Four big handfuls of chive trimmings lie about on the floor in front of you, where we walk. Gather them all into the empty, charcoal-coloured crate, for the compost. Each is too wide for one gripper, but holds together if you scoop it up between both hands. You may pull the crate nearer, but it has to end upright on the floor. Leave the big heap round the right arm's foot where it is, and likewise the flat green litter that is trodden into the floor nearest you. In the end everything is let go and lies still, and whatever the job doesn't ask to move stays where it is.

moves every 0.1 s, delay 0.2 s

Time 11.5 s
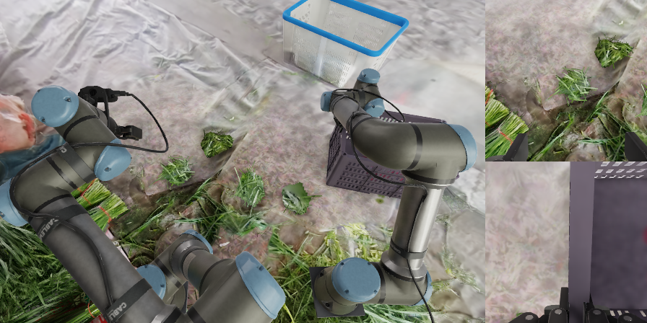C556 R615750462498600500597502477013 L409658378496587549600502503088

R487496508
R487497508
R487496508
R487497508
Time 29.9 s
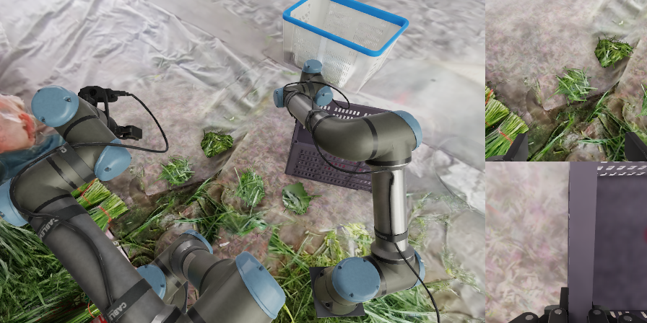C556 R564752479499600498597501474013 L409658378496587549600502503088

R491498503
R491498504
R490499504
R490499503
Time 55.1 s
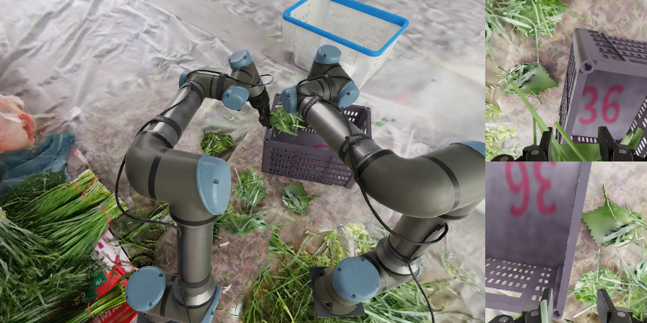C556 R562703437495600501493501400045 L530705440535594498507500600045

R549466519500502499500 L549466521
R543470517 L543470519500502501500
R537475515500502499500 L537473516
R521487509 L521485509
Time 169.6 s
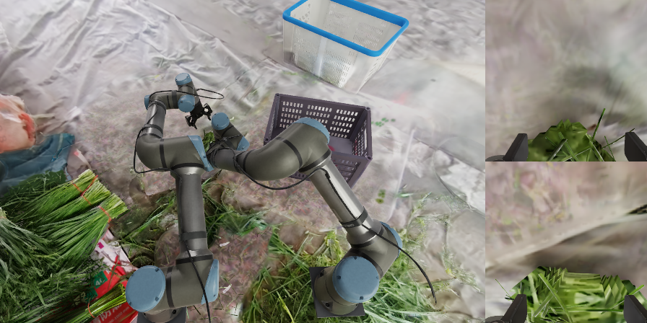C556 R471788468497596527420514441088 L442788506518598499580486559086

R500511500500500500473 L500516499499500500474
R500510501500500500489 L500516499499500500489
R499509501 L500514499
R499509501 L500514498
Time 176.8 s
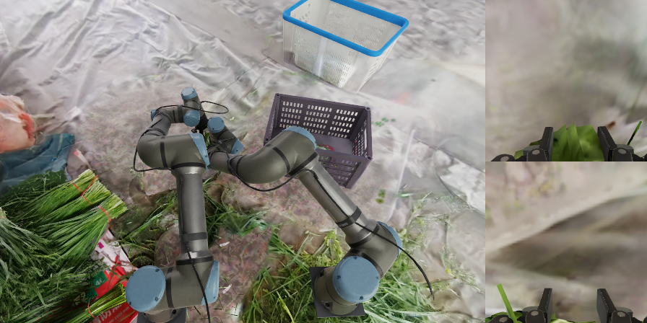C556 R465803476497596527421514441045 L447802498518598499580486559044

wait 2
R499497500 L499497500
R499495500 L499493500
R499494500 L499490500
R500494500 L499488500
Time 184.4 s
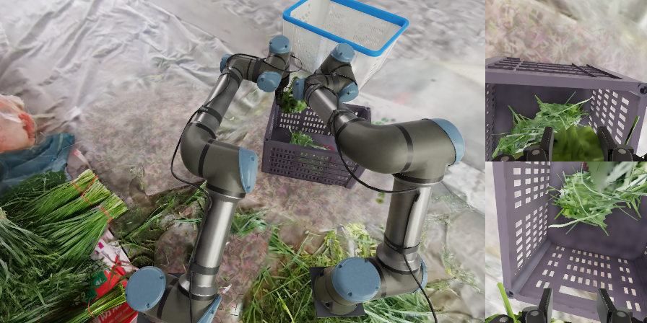C556 R566720480476595521489519402044 L540718481510598518511481598044

R502514502499497501500 L505509501
R502514502499497501500 L506510501501497500500
R501512502499498500500 L506510501
R501512502500498501500 L506509501501498501500
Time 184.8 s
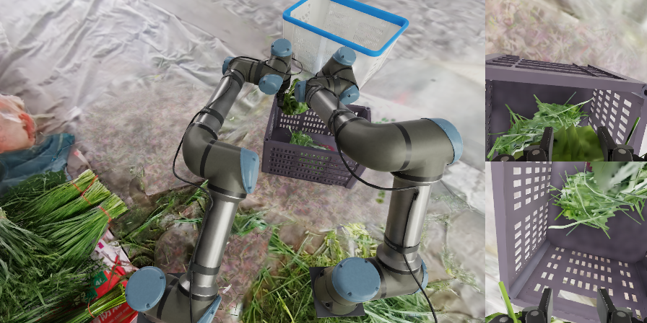C556 R568724481474594521492519402044 L541721481509598519508481598044

R501513502500497501500 L505509501500498501500
R502514502500497501500 L506509501
R502514501 L505509500500498500500
R502513502499498501500 L506509501501498500500
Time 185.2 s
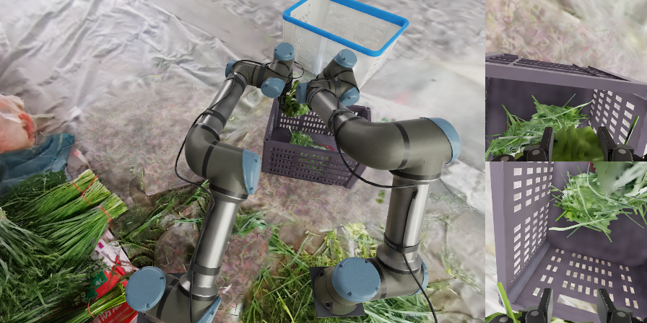C556 R569727482473594520495520402044 L543725481507598519505481598044

R501513502499497501500 L506509501
R502513502499497501500 L506510501500498501500
R501513501 L505510501500498501500
R501513501500498501500 L505509501
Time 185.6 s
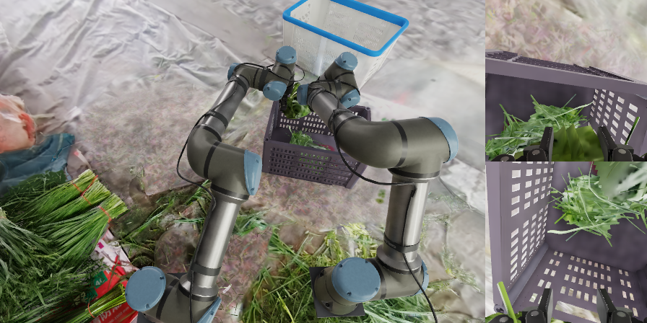C556 R570731483472594519498519402044 L544728482506598519503480598044

R501513501 L505509501501498500500
R502514500499497501500 L506510500
R502515500 L505511500500498500500
R501514501 L505510500
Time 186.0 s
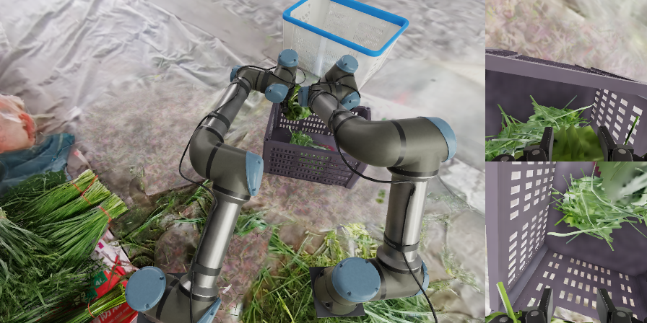C556 R572734483471594519499520402044 L545731482505598520500480598044

R501514501499498501500 L505510501500498501500
R501514501 L505509501
R501514501 L505510501501498501500
R501513500500498501500 L505509501
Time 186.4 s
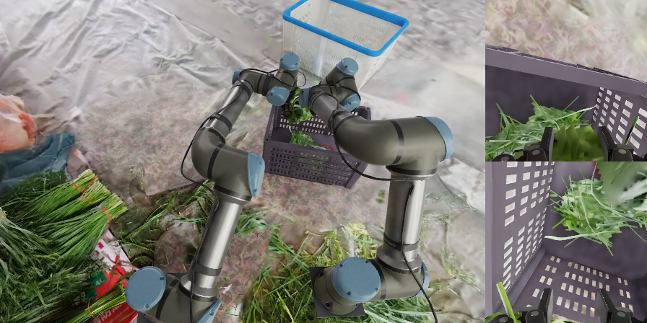C556 R573738484470594518501519402044 L547735482503598519499481598044

R502514500 L506510500501498500500
R501514500 L505510500
R501514500499499501500 L505510501
R501514499 L505510501500499500500
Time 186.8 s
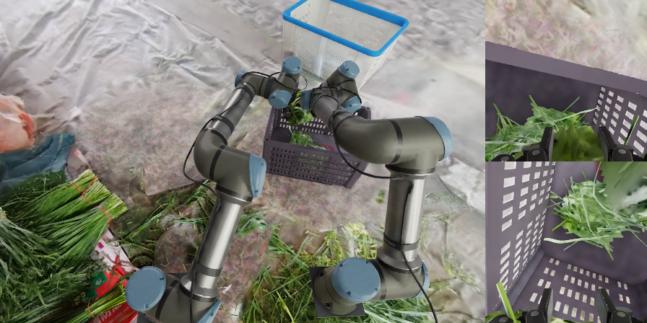C556 R574742484469593518503520402044 L548738482502598520497480598044

R501514499 L505510500
R501514500499498501500 L504509500500499501500
R501515499 L505510500
R501515500 L505511501
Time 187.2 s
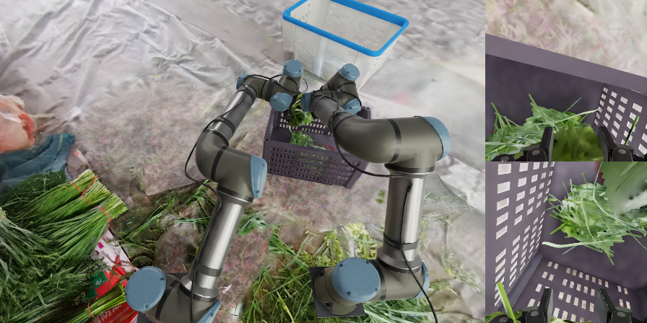C556 R575746485468593517504520402044 L549742482502598520496480598044

R501514500 L505510501501499500500
R501514499500499501500 L505509501
R501514499 L505509500501498500500
R501514499 L504510500
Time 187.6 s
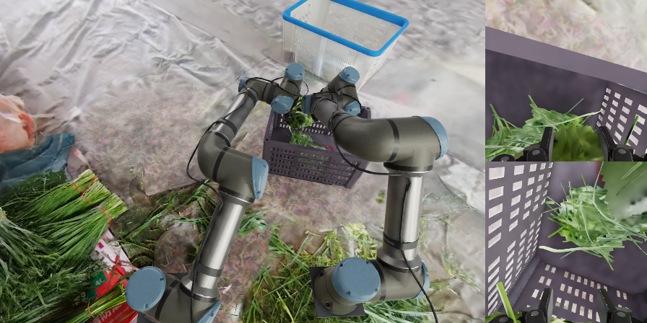C556 R576749485467593517505520402044 L550746482501598520495480598044

R501515499499499501500 L504511500500499501500
R501514498 L504511500
R501514498 L504511500
R500514499 L504510500
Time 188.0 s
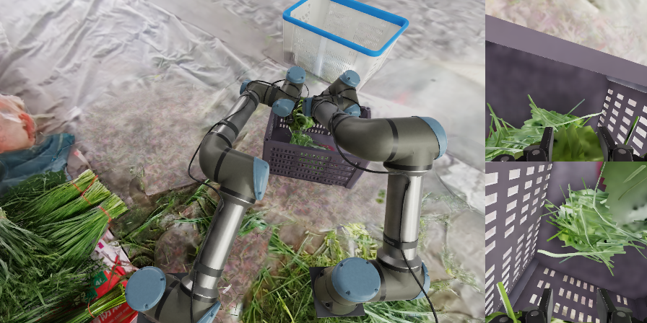C556 R578753485466593517506520402044 L552750481499598520494480598044

R501515499499499501500 L504511500
R501515498 L504511500
R501514498 L505511500500499501500
R500514499 L504511500
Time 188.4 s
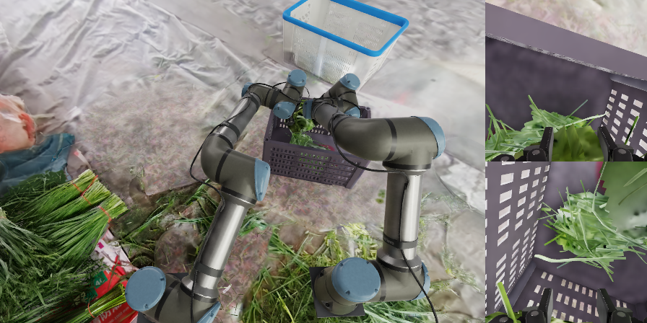C556 R579757485466592516506520402044 L553753481499598520494480598044

R501514498 L504510500
R500514498499499501500 L504509500
R501514498 L505511500
R500515498 L504511500
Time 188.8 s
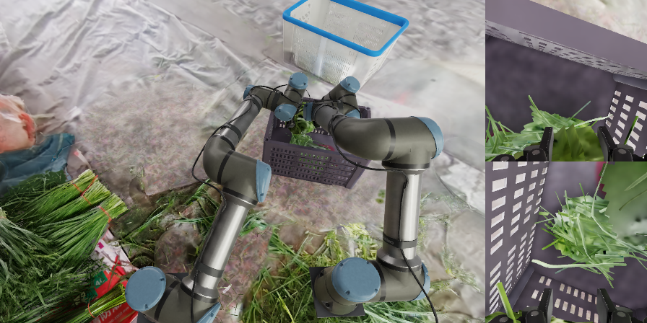C556 R580761485465592516506520402044 L554757481498598519493480598044

R500514498 L504510500
R500514498 L504510500
R501515498499499501500 L504511500501500501500
R501515498 L504511500
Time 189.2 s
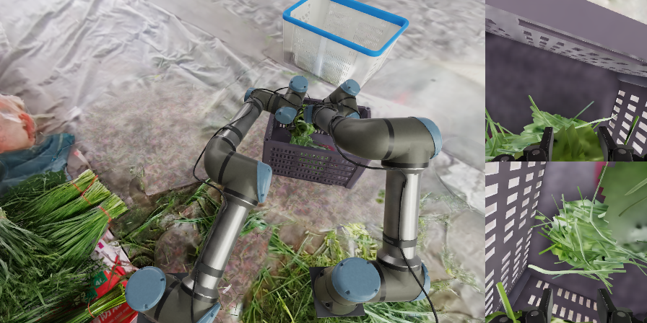C556 R580765485465592516507520402044 L555760481498598519493480598044

R501514498 L504509500
R500513498 L504509500
R500514498500500501500 L504510500
R500515497 L504511500500499501500
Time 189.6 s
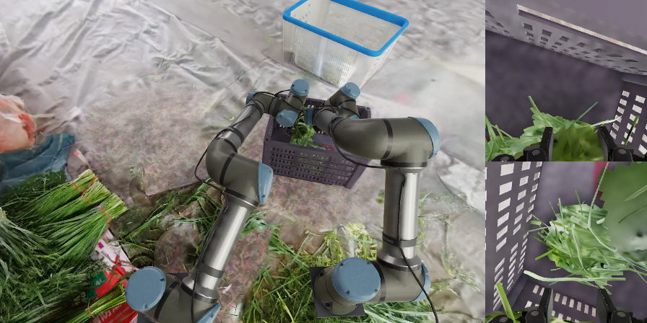C556 R581769484464592516507520402044 L556764481497598520493480598044

R501515498 L504511500
R501514497 L504510500
R500514498499499501500 L504510500
R500514498 L504510500
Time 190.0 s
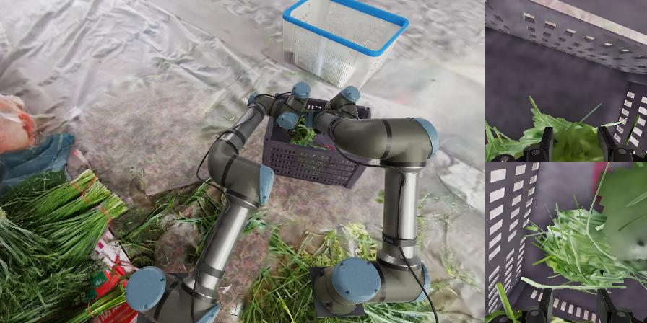C556 R582773484464592516507520402044 L556768480496598520493480598044

R501515498 L504510500
R501514498 L504509500
R501514497499500501500 L504510500
R500514497 L504510500500500501500
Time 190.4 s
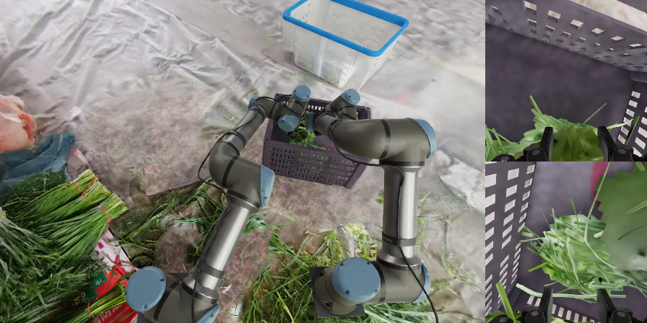C556 R583776484463592516507520402044 L557772480496598520493480598044

R501515497 L504511501
R500514498 L504511500
R500515498499499501500 L504510500
R500514498 L504509500
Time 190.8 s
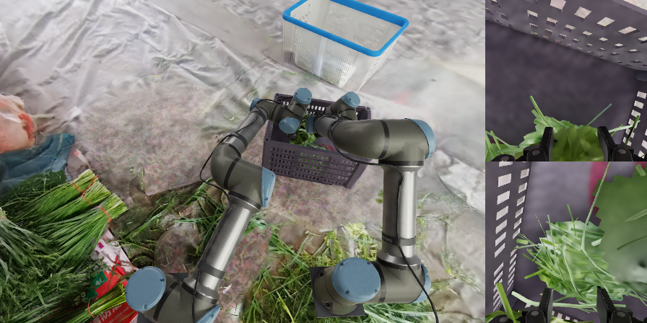C556 R584780484463591516507520402044 L558776480495598519493481598044

R501514498 L504510500
R501514498499500501500 L504510501
R500512498 L504508501
R500510498 L503506501501500501500
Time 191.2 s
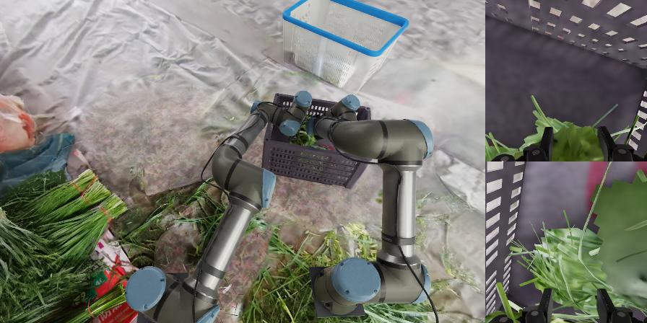C556 R585784483462591515507519402044 L559779479495598519493481598044

R499509498 L503505500
R499510498 L503506500
R499510498 L503506500
R500510498500500501500 L503506500
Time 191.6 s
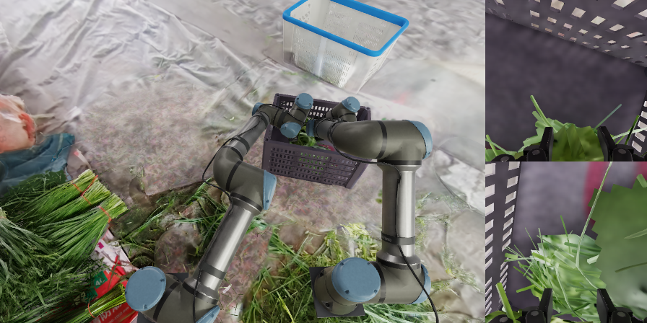C556 R586787483462591515507519402044 L560782480494598520493480598044

R500510498 L503506500
R500510498 L503506501
R500510498 L503507501
R500510498 L503506501
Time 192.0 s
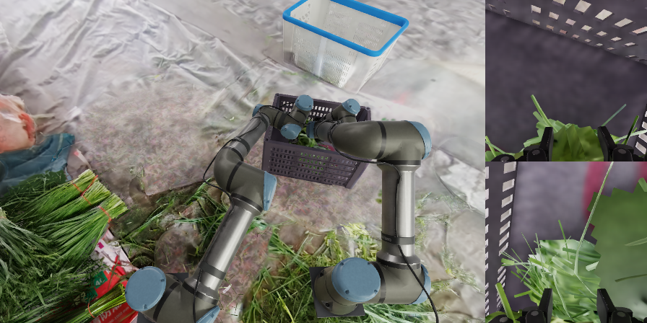C556 R586789483461591516506520402044 L561784479494598520493480598044

R499510498499499501500 L503506500
R499510498 L503506500
R500510498 L503506500500500501500
R499508498 L503504500
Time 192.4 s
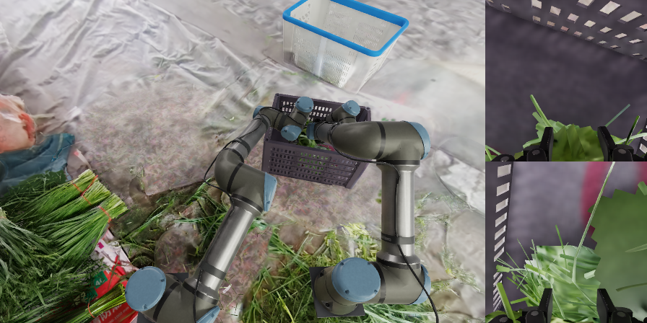C556 R587791483461591515507520402044 L561786479494598519493480598044

R499508498 L502504500
R499508497 L502504500
R499509497 L502505500
R499510497 L503504500
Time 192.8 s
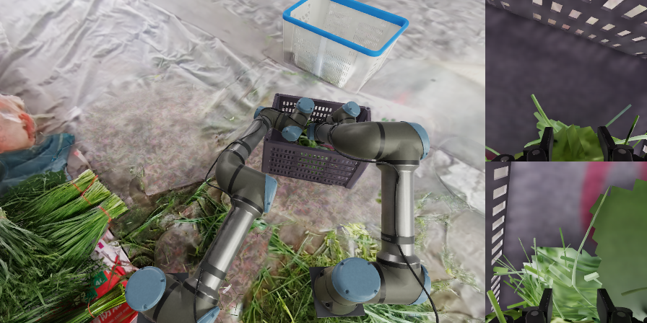C556 R587792483460590516507520402044 L562788479493598519493480598044

R499511496 L503504500
R500500500500500500500 L500500500
R500500500 L500500500
hold
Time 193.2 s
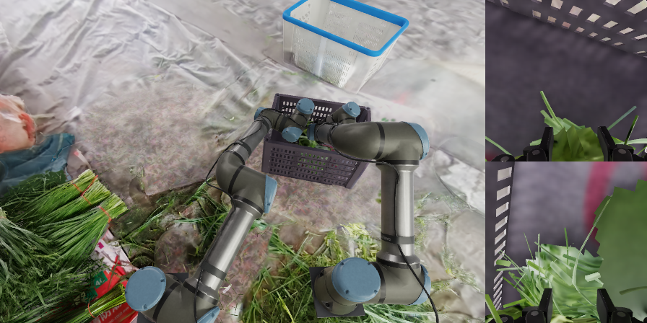C556 R587793484460590517507521402044 L562789479493598519493480598044

L501497502
R499502499
R499502499
R499502499
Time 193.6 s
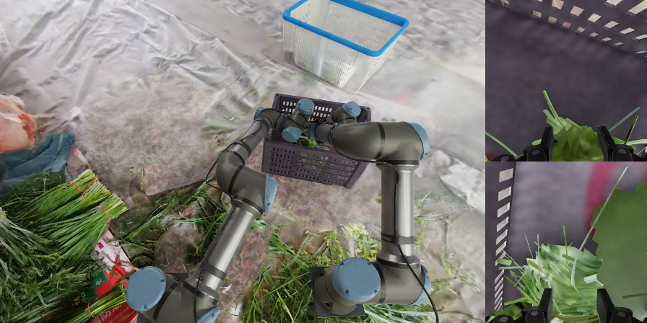C556 R587792484460590517507521402044 L562789479493598519493480598044

R499502499
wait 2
R502500499 L499498501
R504498499 L497498501
R507496499 L494497500
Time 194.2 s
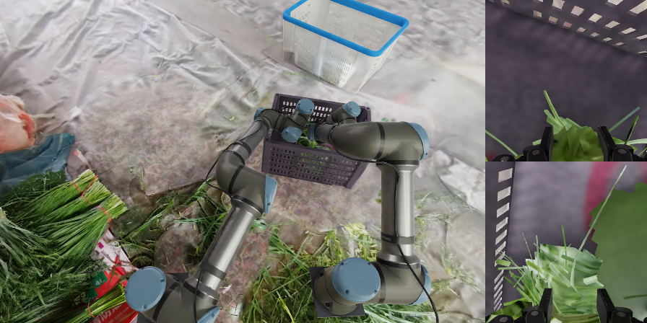C556 R587792484460590516507521402044 L562789479493598519493480598044

R508494499 L493496501
R509492500 L493495501
R509492500 L494496501
R506489499 L495491500
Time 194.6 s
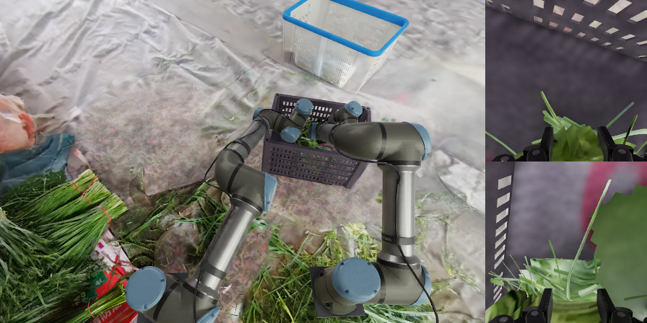C556 R590791483460590516507520402044 L560788479493598519494480598044

R503484498 L497486499
R502476496500501500505 L498478498
R502472494500501500505 L498474497
R503461492500501500526 L498463495499501500523
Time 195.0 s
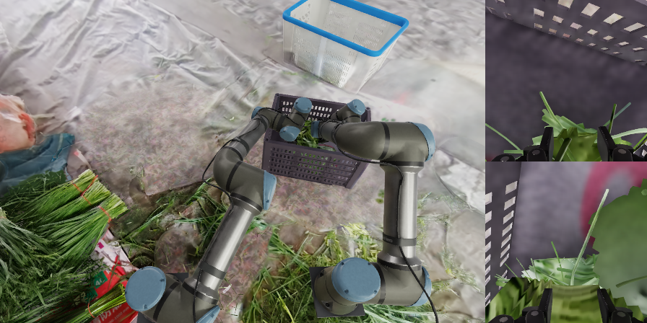C556 R591787482460590516507520402044 L559784478493598519494480598044

R503453490500501499521 L498456494499501499523
R504443488500501499538 L497447492499501499540
R504439486499501499526 L497444492500501499530
R504437484499502500518 L496441491499501499520
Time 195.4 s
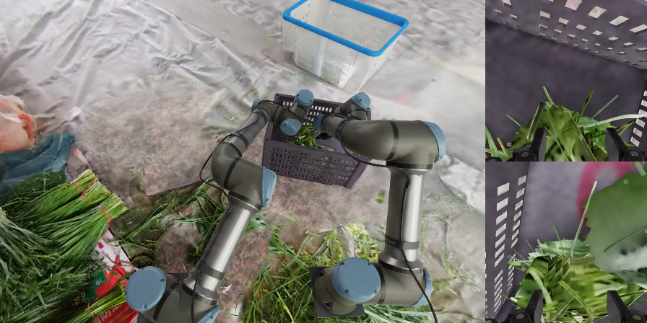C556 R592771479461591516506520402070 L559770476494598518494481598068

R505438483499503499507 L497441491499502499507
R507440480498504499500 L496442488498503498500
R508440477497504498500 L496441487498504497500
R509442473496505498500 L495442484497505496500
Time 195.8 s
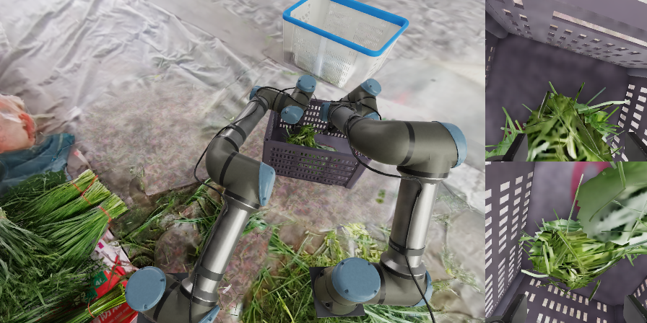C556 R594749473462591516503518402088 L558749472496598517497483598088

R510443471496507497500 L495443483496506496500
R512445468495508496500 L495445480495507495500
R513446466495509496500 L495445478495508494500
R513450466495508496500 L495447478495508493500
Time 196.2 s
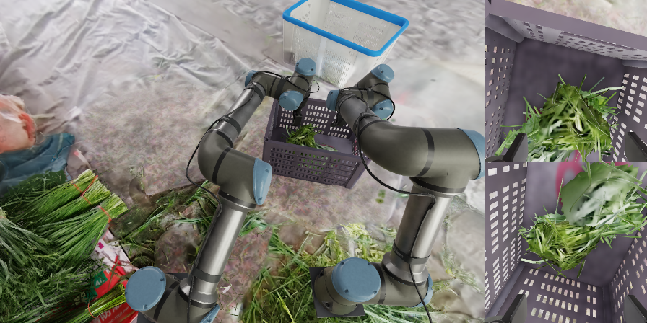C556 R597728463467593513496513401088 L557729466503599512503488599088

R512452468495508497500 L494450478495509494500
R510459473495507497500 L495458482495507495500
R509464477496506498500 L496462484496507495500
R506479487498504498500 L497478492498503497500
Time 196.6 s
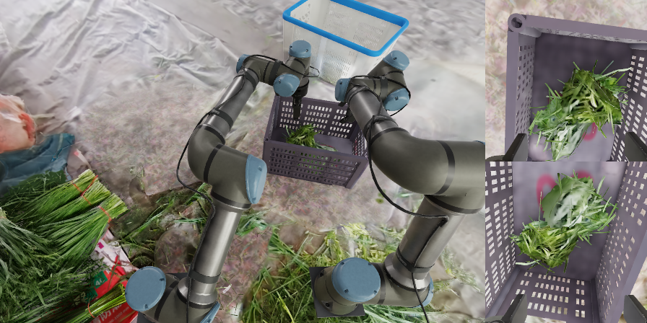C556 R601711451472595510487506401088 L555711458511599505513494599088

R503490494 L498489497
L499499501
hold
hold
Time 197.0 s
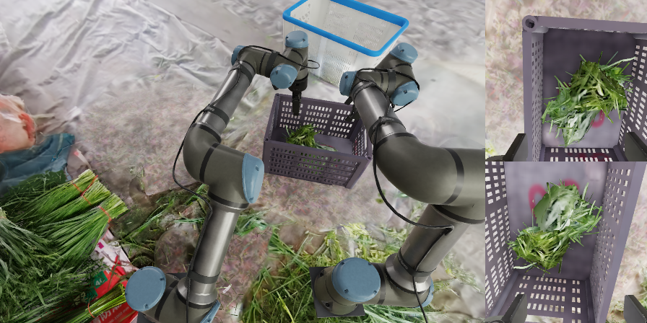C556 R603706448474596509484504401088 L555705456514599503516495599088

hold
hold
hold
hold
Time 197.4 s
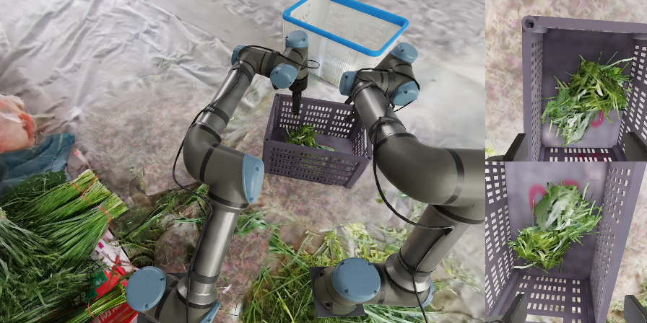C556 R603705448474596509484505401088 L555705456514599503516495599088

hold
hold
hold
hold
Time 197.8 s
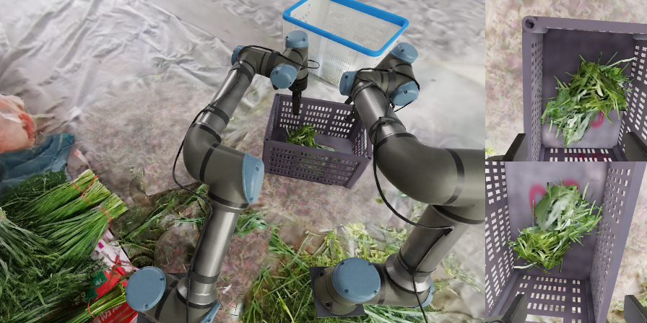C556 R603705448474596509484505401088 L555705456514599503516495599088

hold
hold
hold
hold
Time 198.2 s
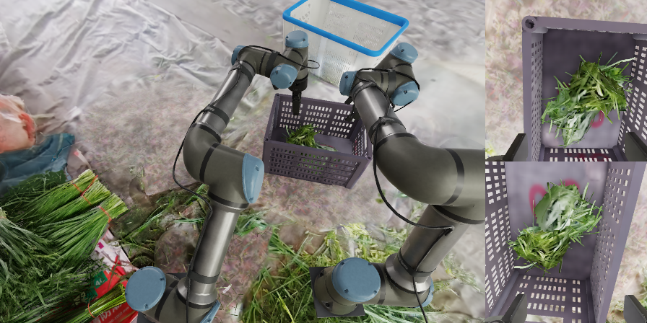C556 R603705448474596509484505401088 L555705456514599503516495599088

done
